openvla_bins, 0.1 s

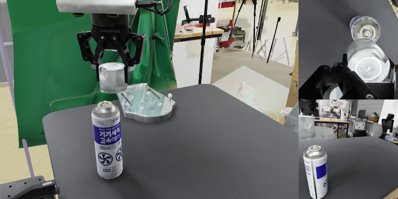R -77 -48 590, 0 91 41, -98 -8 19, 57. Camera 442, 0 -90 -43

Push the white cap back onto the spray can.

127 130 124 127 129 128 52
